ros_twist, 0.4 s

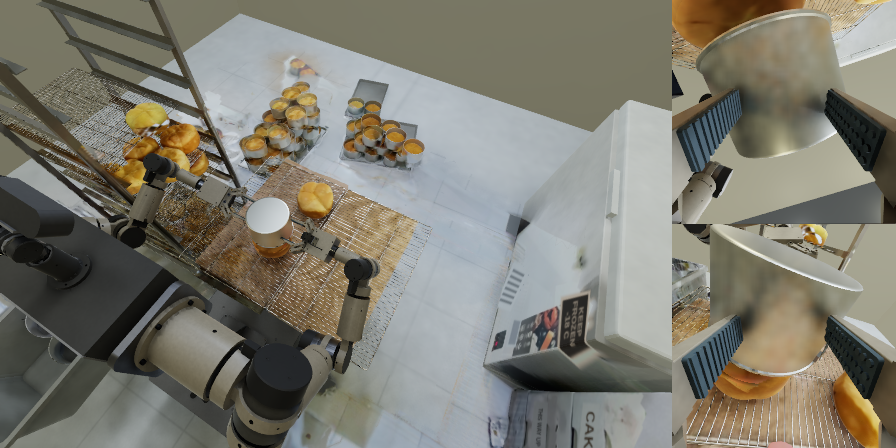R 408 -156 173, 8 97 -24, 95 0 31, 62. L 407 -7 174, 8 -97 -24, 95 0 31, 62. Camera 47 -521 1036, 45 24 -86, 48 -88 1

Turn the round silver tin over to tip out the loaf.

right_twist: {linear: {x: -0.018, y: -0.003, z: 0.012}, angular: {x: 0.05, y: -0.20, z: 0.02}}
right_gripper: {position: 0.059}
left_twist: {linear: {x: -0.017, y: -0.006, z: 0.014}, angular: {x: -0.06, y: -0.18, z: -0.02}}
left_gripper: {position: 0.058}
